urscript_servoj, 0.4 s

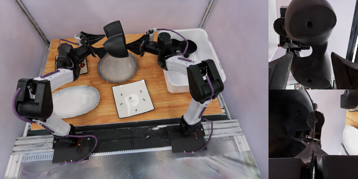R joints 19 100 61 40 -44 92, 399 -25 271, 47 88 0, -3 1 -100, 2. L joints -11 94 52 55 44 -108, 391 81 314, 55 -82 16, 5 23 97, 68. Camera -166 -18 847, 47 -3 -88, -8 -100 -1
servoj([0.3237, 1.7463, 1.0604, 0.6984, -0.7595, 1.6082]) # right
rq_move(249) # right
servoj([-0.1979, 1.6427, 0.9140, 0.9520, 0.7746, -1.8929]) # left
rq_move(55) # left

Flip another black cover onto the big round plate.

servoj([0.3222, 1.7434, 1.0609, 0.6912, -0.7518, 1.6047]) # right
rq_move(255) # right
servoj([-0.2447, 1.6566, 0.9823, 0.9194, 0.7150, -1.8809]) # left
rq_move(53) # left
